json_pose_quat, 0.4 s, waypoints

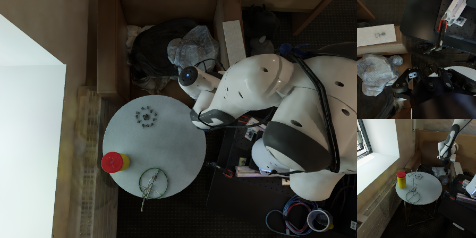R 291 -155 23, -35 -8 -93, -25 97 1, 49. Camera 370 111 1011, 4 -15 -99, -96 -29 0
{"arm": {"position": [0.291, -0.155, 0.023], "rotation": [0.183, 0.125, -0.975, 0.016], "gripper": 0.049}}

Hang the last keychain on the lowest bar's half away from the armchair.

{"arm": {"position": [0.251, -0.249, 0.021], "rotation": [0.090, 0.369, -0.924, 0.036]}}
